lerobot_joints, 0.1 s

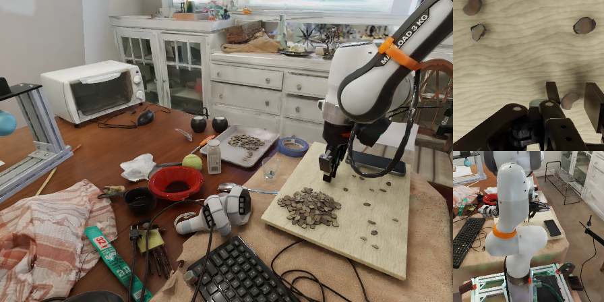R joints 1 13 -16 -140 7 151 -10, 458 -135 60, -3 1 -100, 19 98 0, 27. Camera 382 535 501, 46 -73 -51, -85 -53 0
{"j1.pos": 0.6, "j2.pos": 13.4, "j3.pos": -16.2, "j4.pos": -140.0, "j5.pos": 6.6, "j6.pos": 151.2, "j7.pos": -10.4, "grip.pos": 31}

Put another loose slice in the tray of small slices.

{"j1.pos": 0.2, "j2.pos": 14.7, "j3.pos": -15.4, "j4.pos": -140.2, "j5.pos": 8.0, "j6.pos": 154.8, "j7.pos": -11.7, "grip.pos": 30}
